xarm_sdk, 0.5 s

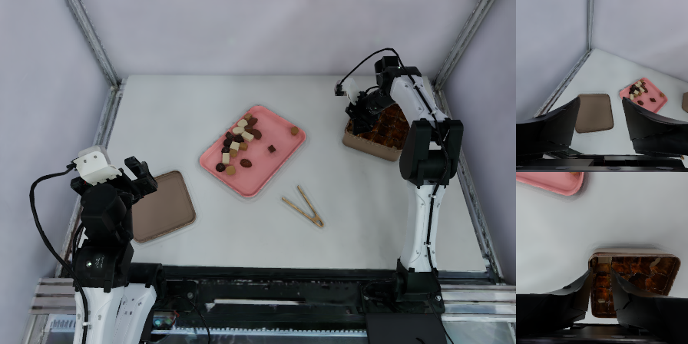R 501 -246 76, 19 46 -87, 92 -39 -1, 32. L 215 346 277, 95 28 -16, 31 -93 19, 84. Camera -178 35 946, 51 2 -86, 2 -100 -1
right.set_servo_cartesian([501.0, -246.1, 76.3, -179.6, -30.1, 66.7])
right.set_gripper_position(300)
left.set_servo_cartesian([214.9, 345.9, 277.4, 130.4, -75.5, 67.0])
left.set_gripper_position(794)

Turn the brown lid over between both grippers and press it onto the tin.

right.set_servo_cartesian([497.1, -282.5, 153.0, -185.4, -36.5, 40.9])
right.set_gripper_position(446)
left.set_servo_cartesian([220.8, 385.0, 192.7, 169.0, -49.4, 29.1])
left.set_gripper_position(556)
